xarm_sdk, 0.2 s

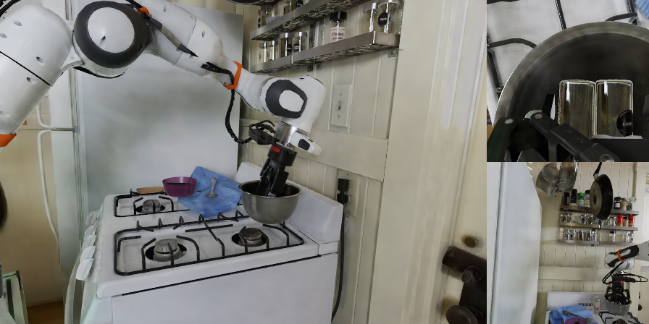R 633 -79 113, -27 22 -94, 51 86 5, 87. Camera 74 -656 361, 63 75 -18, 77 -64 4
arm.set_servo_cartesian([633.3, -79.1, 113.1, 176.7, -20.2, 150.2])
arm.set_gripper_position(850)

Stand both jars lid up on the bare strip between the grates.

arm.set_servo_cartesian([632.5, -78.6, 98.0, 176.8, -20.1, 150.0])
arm.set_gripper_position(848)
